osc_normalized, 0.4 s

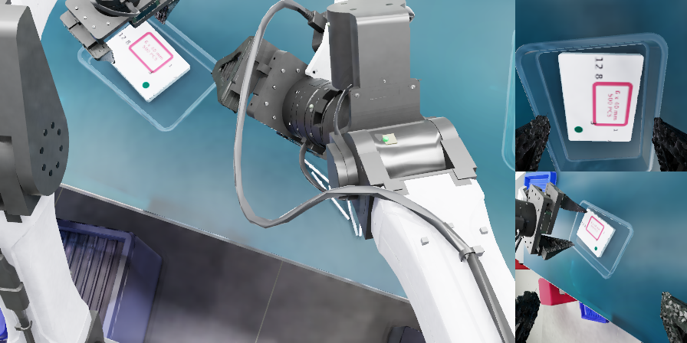R 333 91 163, 31 68 -67, 10 -72 -69, 94. L 400 282 59, 1 0 -100, 88 -48 1, 82. Camera 97 7 699, 27 10 -96, 33 -94 0

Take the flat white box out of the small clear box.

[-0.002, -0.002, -0.001, 0.004, 0.000, 0.003, -1.00, 0.000, 0.003, 0.001, 0.000, 0.000, 0.000, -0.75]
